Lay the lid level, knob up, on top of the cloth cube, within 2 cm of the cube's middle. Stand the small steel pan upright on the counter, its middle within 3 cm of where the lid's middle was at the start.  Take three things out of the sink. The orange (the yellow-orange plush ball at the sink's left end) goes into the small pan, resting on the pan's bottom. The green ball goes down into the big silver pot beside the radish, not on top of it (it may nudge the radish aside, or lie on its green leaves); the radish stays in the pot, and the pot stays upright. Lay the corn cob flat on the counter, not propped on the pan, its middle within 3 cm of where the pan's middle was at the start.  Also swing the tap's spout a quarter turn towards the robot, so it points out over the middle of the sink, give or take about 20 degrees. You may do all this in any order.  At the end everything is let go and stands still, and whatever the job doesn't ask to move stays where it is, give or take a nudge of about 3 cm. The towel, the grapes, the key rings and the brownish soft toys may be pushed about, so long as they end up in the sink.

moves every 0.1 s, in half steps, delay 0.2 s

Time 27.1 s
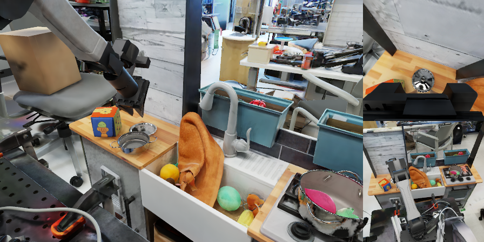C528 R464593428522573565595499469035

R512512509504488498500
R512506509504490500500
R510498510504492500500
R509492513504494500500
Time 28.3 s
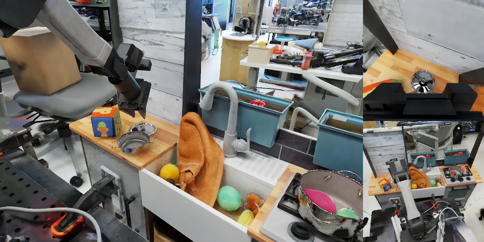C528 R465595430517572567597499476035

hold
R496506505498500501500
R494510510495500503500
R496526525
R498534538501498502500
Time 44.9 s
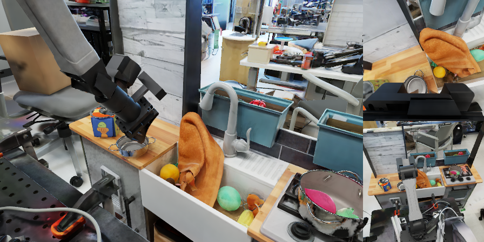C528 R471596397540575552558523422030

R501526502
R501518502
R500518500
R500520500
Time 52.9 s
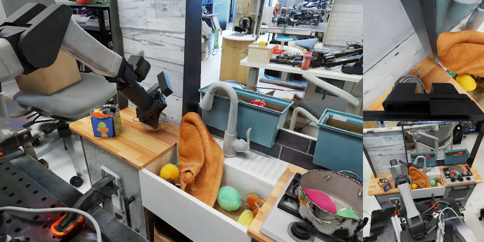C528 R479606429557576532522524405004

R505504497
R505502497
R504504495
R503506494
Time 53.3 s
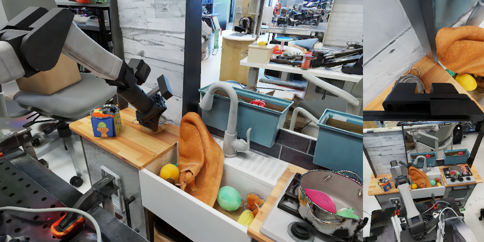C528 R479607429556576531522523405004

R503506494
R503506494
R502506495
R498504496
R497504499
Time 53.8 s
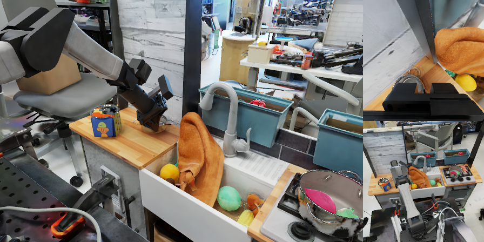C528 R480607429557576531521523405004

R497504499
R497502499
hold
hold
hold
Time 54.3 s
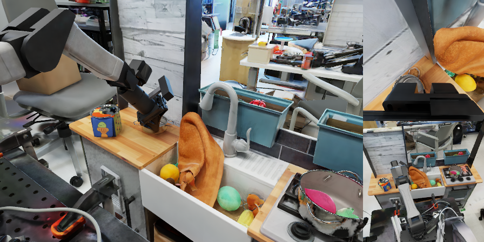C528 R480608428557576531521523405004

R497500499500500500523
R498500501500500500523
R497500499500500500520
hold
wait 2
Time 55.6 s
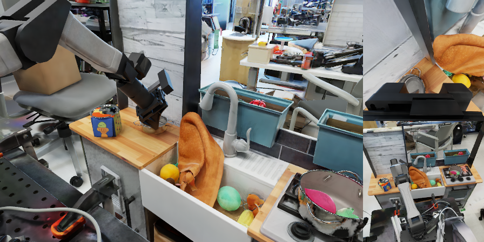C528 R479603428556577530521522405027

R530396451511516499507
R539418447511520499500
R548444437512526500511
R547458431510530501511
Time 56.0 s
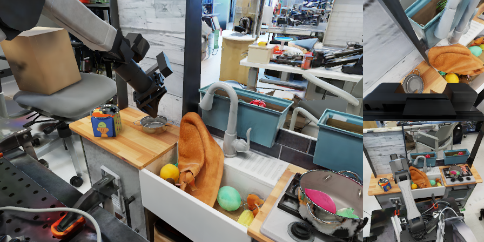C528 R480588422557577529518522404035

R546464425510532501506
R539460447511526499500
R543460449511528496513
R548460446511530496513
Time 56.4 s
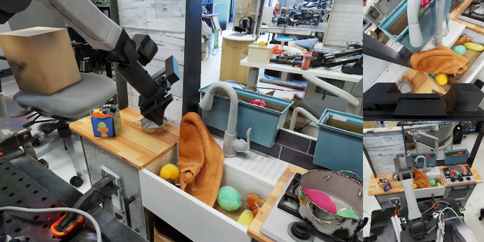C528 R486588409558579522505523403045

R550466434511532499506
R546466447510528497500
R550472445510528497512
R549478448510528497511
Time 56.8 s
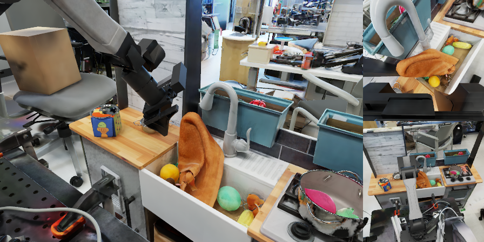C528 R491590399559579515492524403058

R550486441511530499505
R543480454510524497500
R535494456506522499500
R527510458503520501500
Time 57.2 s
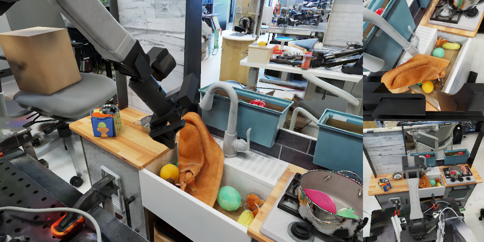C528 R496592391559580510482525405068

R522528454499522503500
R515530457497518504500
R534532450497524504500
R552530444500528504500
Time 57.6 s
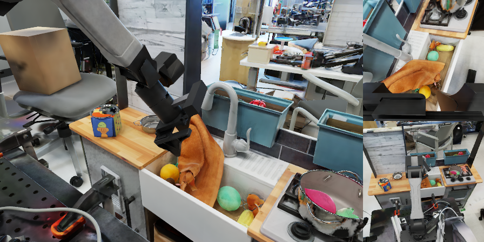C528 R502594384559581505472527408068

R571524443504532503500
R560510460504526500500
R561508466504526500500
R560518465503526501500
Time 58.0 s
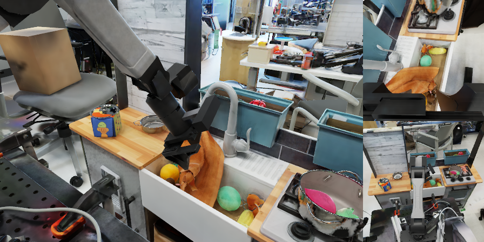C528 R509599375557582498460526412068

R560526465504528503500
R551526461502526504500
R550520466501522502500
R545512482502518499500
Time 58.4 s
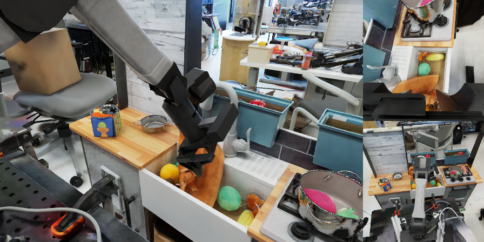C528 R518601370556583493450527418068

R541508491502514499500
R533508493502512499500
R528510489500510500500
R525510487500510500500
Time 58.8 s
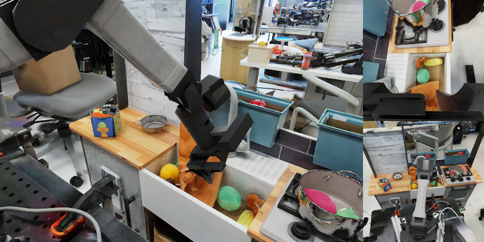C528 R524603368554583490444527422068

R523510488500510500500
R515508490500508500500
R510506492500506500500
R511502496501506497500
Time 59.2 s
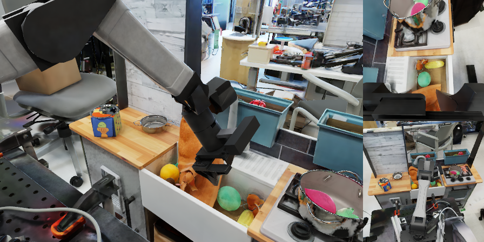C528 R527604367554583489442528423068

R516500500503506496500
R516498500502506495500
R515500499503506496500
R512500498501504497500
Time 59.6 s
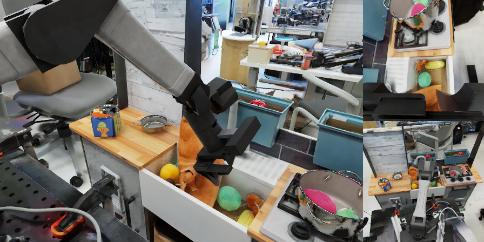C528 R528604367554583489442528424068

R512500498
R511502496
R510502497
R506504494
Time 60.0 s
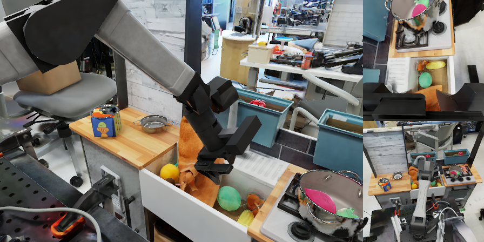C528 R528604368555583490442529424068

R506502494
R504500495
R504498498
hold
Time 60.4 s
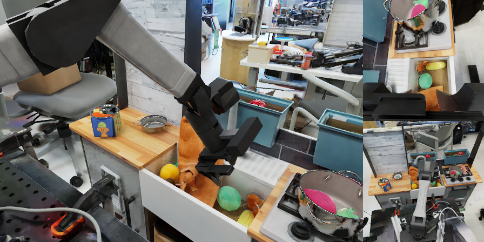C528 R529605367555583489441529425068

hold
hold
R503512505
R505524509
R510552510500496500500
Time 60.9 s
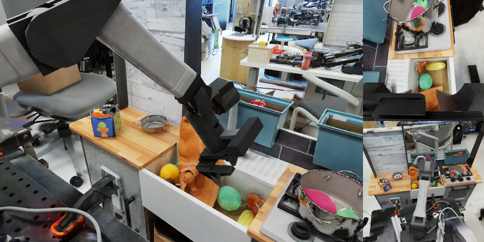C528 R529604367555583489441529425068

R510576510
R507566508
R500562504499494503500
R503550505499494503500
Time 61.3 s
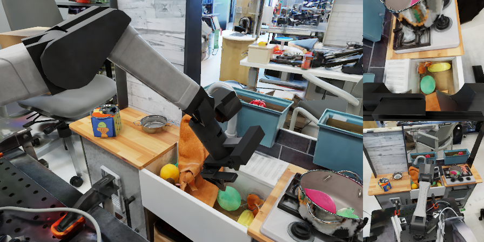C528 R532612369557582489441531425068

R504528507500494500500
R500530504499494503500
R496532502499494503500
R496528502499494503500
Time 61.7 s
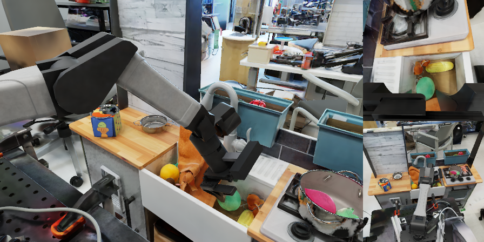C528 R533621369556582489441531425068

R489532497497494506500
R492528498497494506500
R492522498498494505500
R490522499498494505500
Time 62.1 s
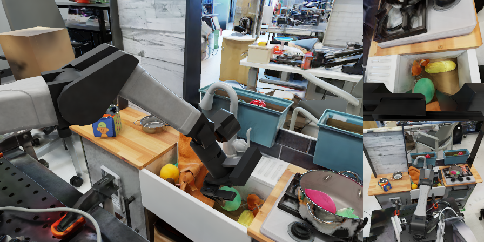C528 R533625369556582489441531425068

R489522497497494506500
R490516499498494505500
R488512500498494505500
R495504503499494503500
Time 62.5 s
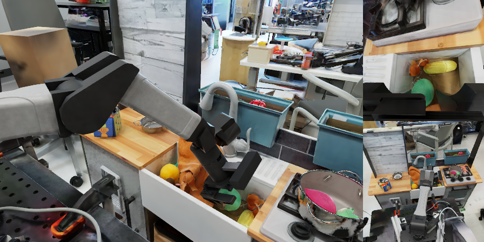C528 R533627369556582489441530425068

R498502505501494502500
R499500507502494499500
R498502505
R495504503
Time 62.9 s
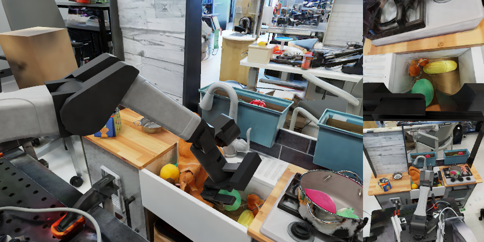C528 R533628369556582489441530425068

R487508498498494505500
R488508500498494505500
R488508500498494505500
R490508499498494505500
R488508500498496505500
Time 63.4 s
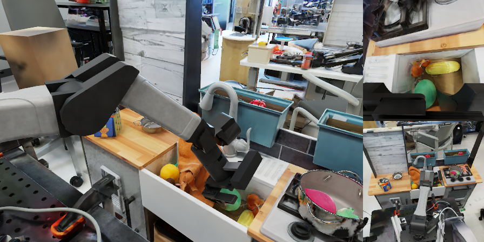C528 R535627370558581490442532425068

R490506499
R492506498
R495504498
R496504497
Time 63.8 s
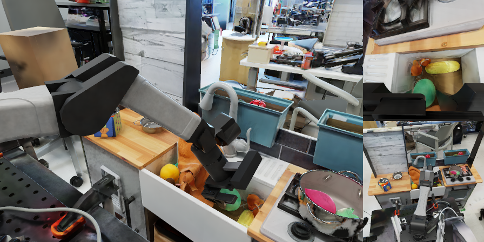C528 R534627370557582491443531424068

hold
hold
R499502498500500500460
R499502498500500500460
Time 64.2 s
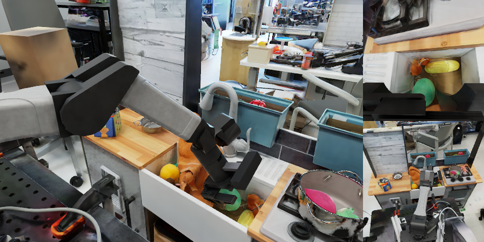C528 R534628370556582491443531424068

R499502498500500500460
R499502498500500500460
R499502498500500500460
R499502498500500500460
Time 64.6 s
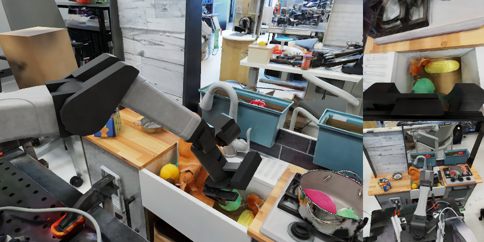C528 R533628370556582491443531424047

R516456512503500494490
R533410523508500489490
R523398517506500490490
R517390514505500493490
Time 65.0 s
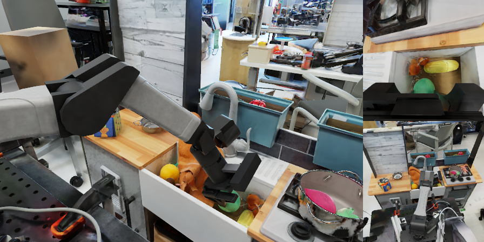C528 R533628370556582491443530424047

R516360512505500493490
R517336514506500490490
R524354519508500486490
R524340514507500487490
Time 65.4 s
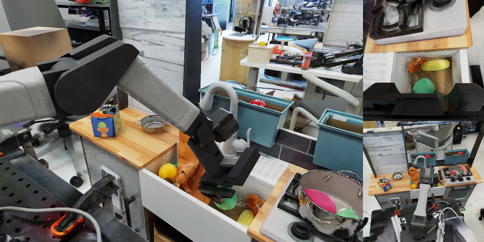C528 R529622367553584489442526423047

R511336503504500491490
R519332494500490484490
R531358503503490480490
R548358501499482473490
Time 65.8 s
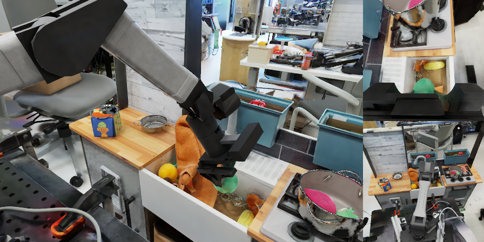C528 R528606366553584489442526422047

R553364485492474468490
R558360468484466466490
R571356454479462466490
R581352449476460465490
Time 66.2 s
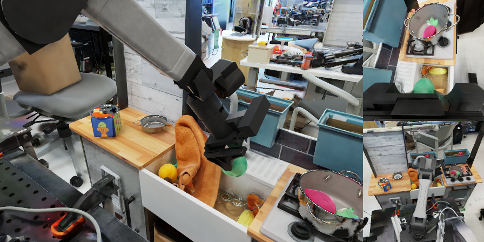C528 R533592364562579493453530417047

R588358448475458463490
R589364449475458463490
R582404455476458470490
R577438462475460475490
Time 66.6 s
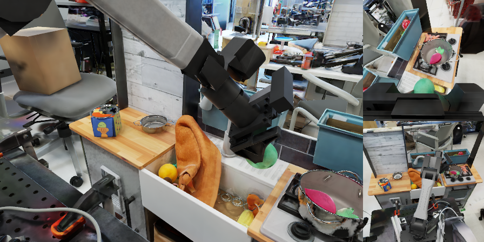C528 R546578354574567497473526407047

R567454477480466479490
R571456479483466477490
R571466475481464478490
R563474474483468482490
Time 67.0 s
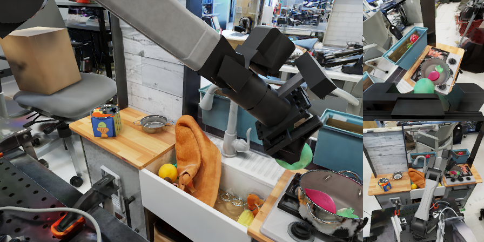C528 R557572346581559503491517402047

R568474470483470482490
R566472475487470480490
R562470484488472479490
R551472488489476481490
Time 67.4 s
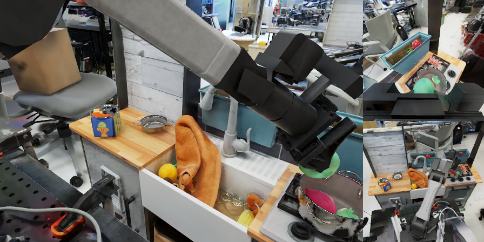C528 R566572339583554510506509401047

R537472500492482486490
R530478504495484487490
R529482507498488488490
R527488503499490489490
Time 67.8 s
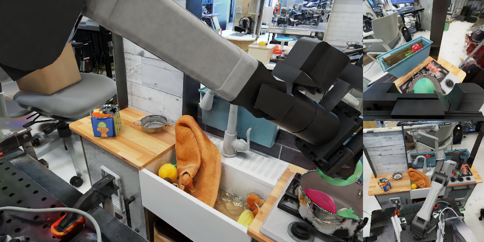C528 R572572335585550516517504401047

R527490499499492489490
R527488499499494489490
R527482499499494489490
R528480501499494489490
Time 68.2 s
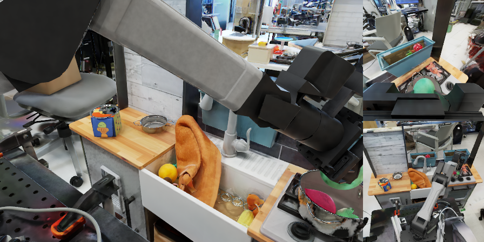C528 R574574334585549519521502402047

R525476504500496488490
R521474505501496490490
R517474507501498490490
R517472507502498492490
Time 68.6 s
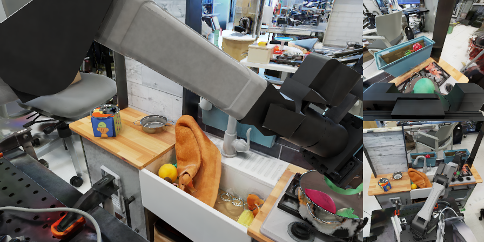C528 R576575333585548521523500403047

R517474507502500492490
R515474506501500493490
R512478505
R506486503
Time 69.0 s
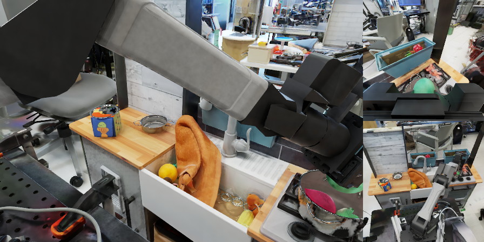C528 R576575334586547521524500403047

R504494503
hold
hold
hold
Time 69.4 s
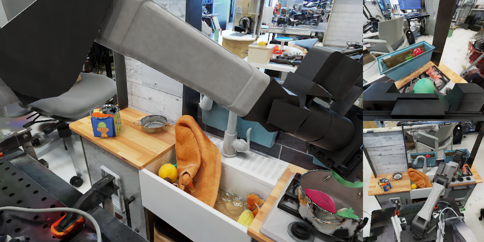C528 R578572334587545522524500403047

R497518506500500504490
R497534511498498508490
R499552510498498508490
R502562508
R499546507
R502534508500500500490
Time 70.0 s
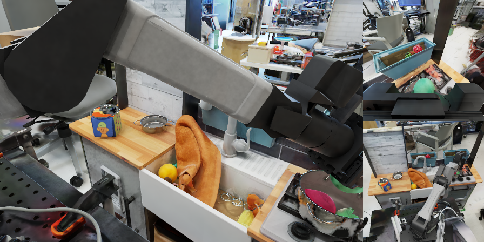C528 R579577334586547521524500403047

R508518510502500495490
R510514510503500494490
R506518511
R502520508
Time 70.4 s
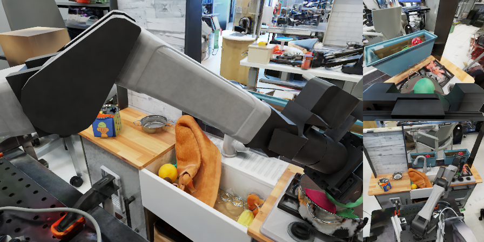C528 R578584334585548521524500403047

R499516507
R498518508
R498522508
R497526506
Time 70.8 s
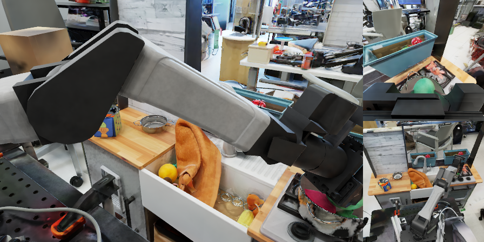C528 R580586334586546521524500403047

R495528507
R498522508
R500510509
R502502508
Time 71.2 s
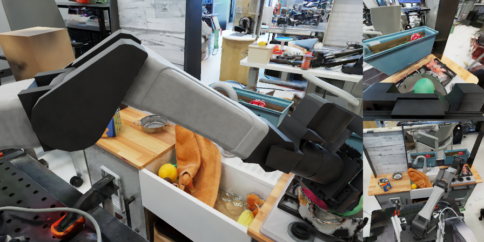C528 R579590334586547521524500403047

R500498509
R500498509
R499498507
R499498507
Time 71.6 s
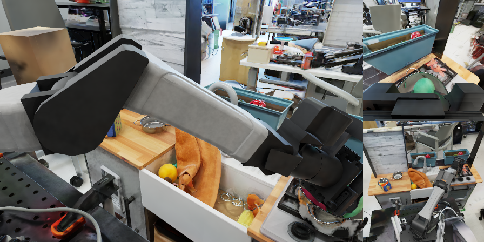C528 R579591334586547521524500403047

R499500507
R497502506
R497502506
R497502504
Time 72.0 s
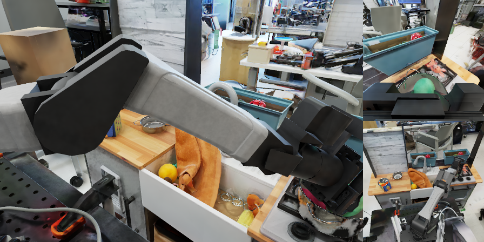C528 R580591335586546521524500403047

R497504499
R499504498
R498504496
R498504496
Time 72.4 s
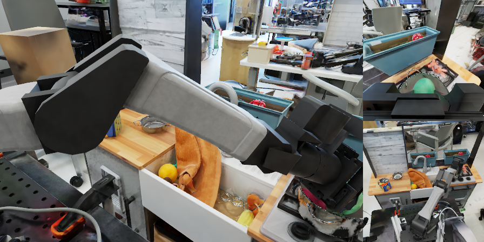C528 R580590336586546522525500403047

R498504496
R499504498
R498504496
R498504496
R498504496
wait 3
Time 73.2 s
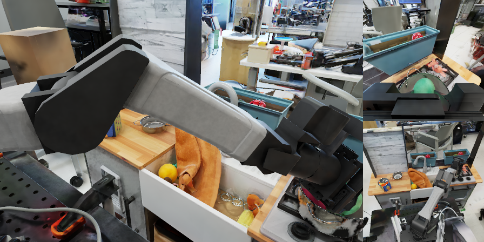C528 R579591336586546522525500403047

R500498500500500500522
R500498500499500498522
R500498500499500498521
hold
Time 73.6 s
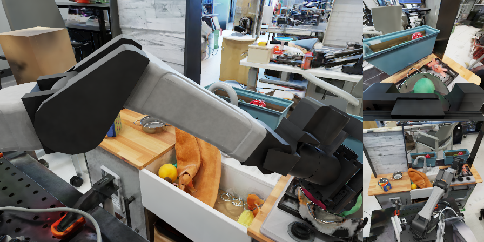C528 R579591336586546522525500403057

R497502499
R497502499
hold
R507456501500498496500
R515408503501498490500
R508402502502500495500
